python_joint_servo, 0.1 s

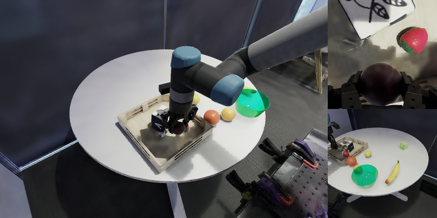R joints -171 -63 109 -137 -90 24, 539 221 97, 0 0 -100, -25 -97 0, 45. Camera 247 531 606, 55 -45 -70, -63 -78 1
arm.servo_j([-2.985, -1.092, 1.902, -2.383, -1.571, 0.415])
arm.gripper.move(0.045)

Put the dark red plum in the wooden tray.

arm.servo_j([-2.982, -1.085, 1.905, -2.392, -1.567, 0.413])
arm.gripper.move(0.005)
